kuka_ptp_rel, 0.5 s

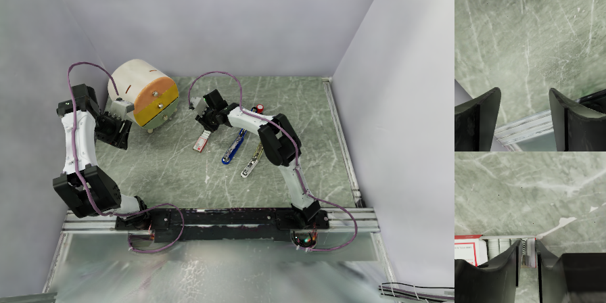R joints 40 131 99 -19 -13 -22, 415 73 31, 34 57 -75, 90 -43 8, 16. L joints 19 81 78 -74 13 43, 246 377 178, 29 -15 -94, -42 -91 2, 52. Camera -185 -7 936, 46 -1 -89, -1 -100 1

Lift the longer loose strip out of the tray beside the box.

R: PTP_REL {A1 -1.65, A2 2.25, A3 4.65, A4 -4.24, A5 -5.48, A6 2.14}
R: GRIP(14.0)
L: GRIP(52.3)
